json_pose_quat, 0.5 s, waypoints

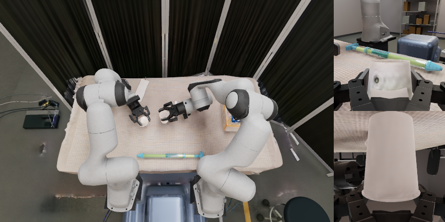R 411 54 106, -32 93 -20, -95 -32 2, 57. L 366 161 83, -79 -60 -15, -60 80 -1, 52. Camera -163 -2 1200, 48 2 -87, 6 -100 1
{"right": {"position": [0.411, 0.054, 0.106], "rotation": [0.363, -0.626, 0.455, 0.519], "gripper": 0.057}, "left": {"position": [0.366, 0.161, 0.083], "rotation": [0.618, 0.237, -0.719, 0.212], "gripper": 0.052}}

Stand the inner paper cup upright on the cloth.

{"right": {"position": [0.407, 0.055, 0.083], "rotation": [0.373, -0.627, 0.461, 0.505]}, "left": {"position": [0.380, 0.175, 0.072], "rotation": [0.664, 0.231, -0.674, 0.228]}}
